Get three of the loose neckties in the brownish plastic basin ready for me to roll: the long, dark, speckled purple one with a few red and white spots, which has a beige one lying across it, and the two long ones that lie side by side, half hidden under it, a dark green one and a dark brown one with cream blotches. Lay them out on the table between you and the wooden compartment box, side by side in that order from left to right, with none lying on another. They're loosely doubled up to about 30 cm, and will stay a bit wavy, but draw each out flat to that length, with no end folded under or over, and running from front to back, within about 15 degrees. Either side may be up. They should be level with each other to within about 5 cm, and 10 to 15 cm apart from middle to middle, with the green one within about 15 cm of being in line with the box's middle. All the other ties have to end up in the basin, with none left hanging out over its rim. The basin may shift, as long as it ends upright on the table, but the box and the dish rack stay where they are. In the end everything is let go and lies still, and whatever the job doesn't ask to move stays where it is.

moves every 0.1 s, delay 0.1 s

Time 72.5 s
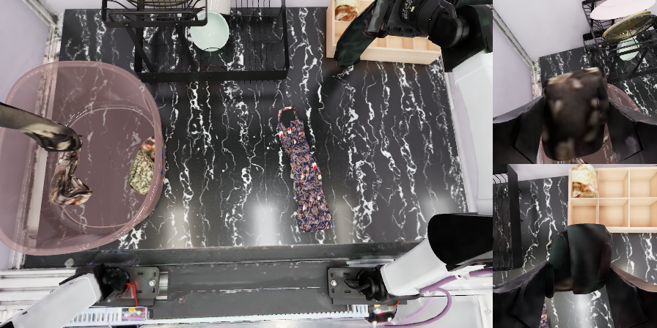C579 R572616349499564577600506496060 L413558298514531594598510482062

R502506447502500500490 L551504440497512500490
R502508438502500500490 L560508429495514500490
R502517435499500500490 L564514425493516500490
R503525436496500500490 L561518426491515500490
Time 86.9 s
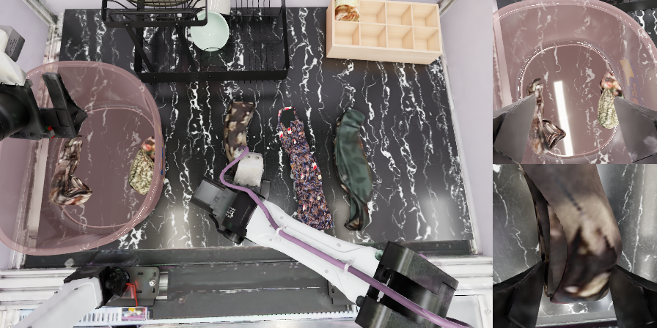C579 R503675258505595531599499488067 L419616300505572569600500492087

R499399511515503502490
R501388519518504503490
R507389523519504501490
R515401534519504498490
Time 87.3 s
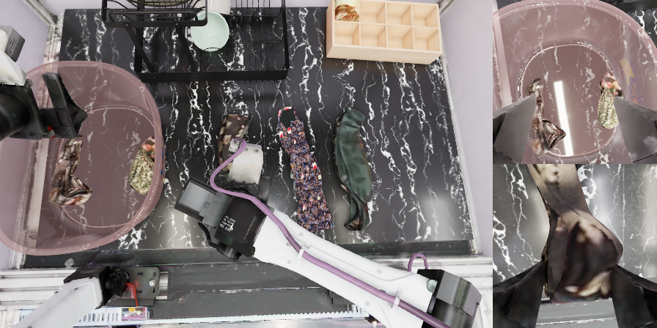C579 R499651262502591542599504487067 L419616300505572569600500492087

R520410544519503496490
R523420559519502495490
R525429572519502494490
R525439579518501492490
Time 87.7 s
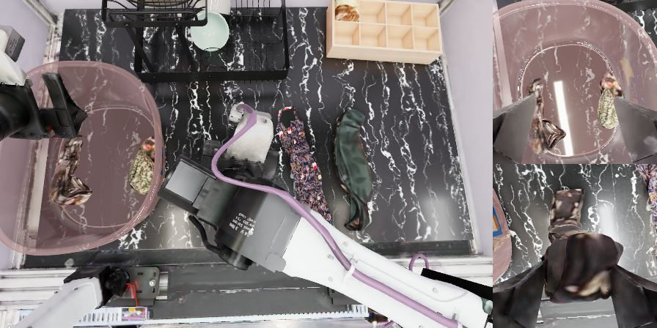C579 R500622277500581559598511484067 L419616300505572569600500492087

R523444580518499492490
R521443578518498492490
R522439578519497493490
R537444573518498494490
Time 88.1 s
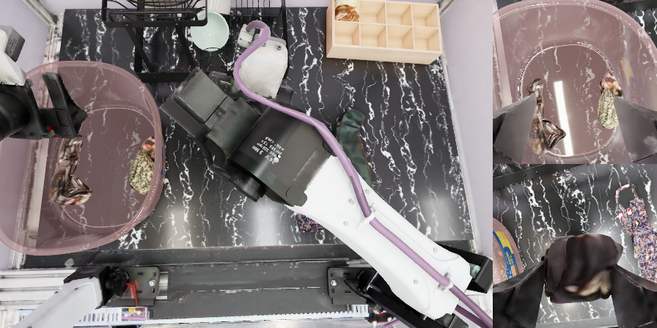C579 R502610298503572569598511484067 L419616300505572569600500492087

R554453567515498494490
R575470552510498494490
R583472545509496497490
R583471535509494502490
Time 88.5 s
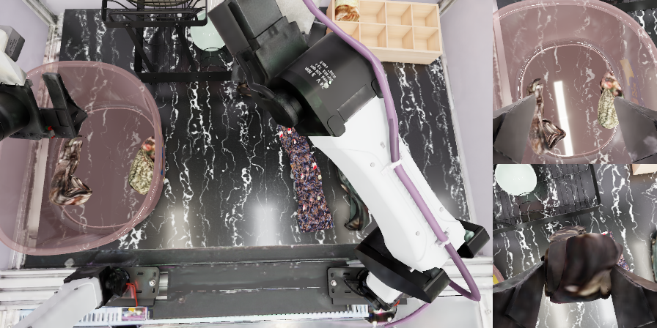C579 R522608320512568572598502482067 L419616300505572569600500492087

R579461533512492506490
R574459535514491507490
R572465535513490505490
R572471535512490504490
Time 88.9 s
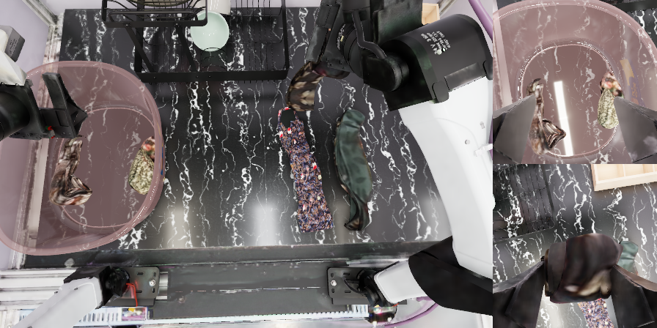C579 R547606328511568573598505480067 L419616300505572569600500492087

R572474535512490503490
R573473534512490502490
R573473535512489501490
R567479536511489500490
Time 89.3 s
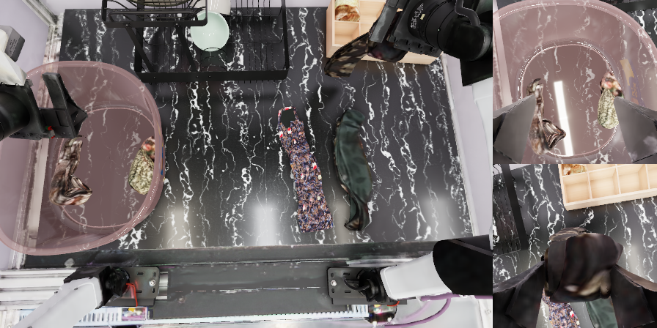C579 R574606336509567573598508480066 L419616300505572569600500492087

R561484539511489500490
R549490537511489499490
R539492535511490499490
R529490532512490499490
